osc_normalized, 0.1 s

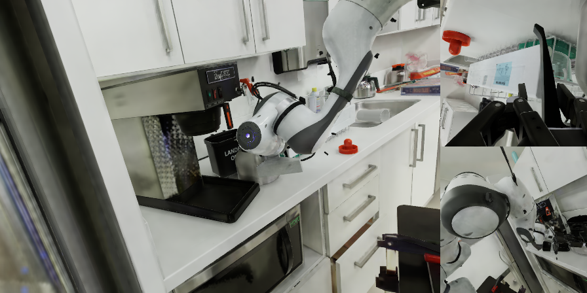R 502 -446 123, 7 -90 -42, 98 14 -15, 35. Camera 222 349 418, 56 -78 -29, -83 -53 -18

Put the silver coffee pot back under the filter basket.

[0.001, 0.002, -0.001, 0.000, 0.000, 0.000, 0.16]
